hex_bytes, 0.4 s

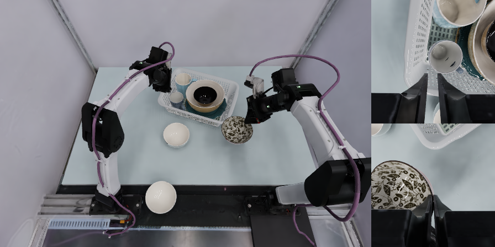R 226 659 403, -52 80 31, 77 28 57, 3. L -98 694 592, 19 81 55, 98 -11 -18, 16. Camera 856, -2 86 51, 100 2 0

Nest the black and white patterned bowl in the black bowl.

AC87FB7E37788518C5FFF6B881D7267538B488AD19
